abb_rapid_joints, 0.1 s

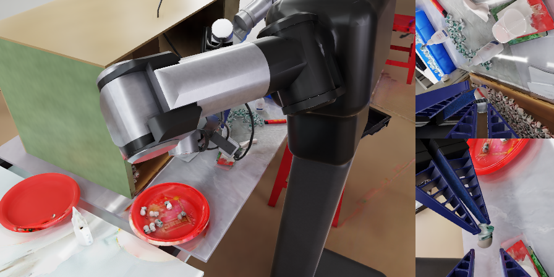R joints 109 -165 -96 -98 -135 46 -130, 248 13 123, -32 75 -58, 78 -14 -61, 25. L joints -64 80 -99 -130 -16 -1 137, 249 45 134, 11 -79 -61, 35 60 -72, 12. Camera -149 772 747, 39 -68 -62, -87 -50 0
T_ROB_R: MoveAbsJ [108.9,-164.7,-95.7,-98.1,-134.6,45.8,-129.9], vmax, fine, tool0;
T_ROB_R: g_MoveTo 25.5;
T_ROB_L: MoveAbsJ [-64.3,79.9,-98.5,-129.8,-16.0,-0.7,136.8], vmax, fine, tool0;
T_ROB_L: g_MoveTo 11.7;

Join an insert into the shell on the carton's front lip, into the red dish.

T_ROB_R: MoveAbsJ [109.4,-163.7,-95.5,-98.5,-134.7,46.2,-130.5], vmax, fine, tool0;
T_ROB_R: g_MoveTo 26.2;
T_ROB_L: MoveAbsJ [-63.2,82.5,-96.8,-130.0,-15.3,-3.0,136.2], vmax, fine, tool0;
T_ROB_L: g_MoveTo 0.0;
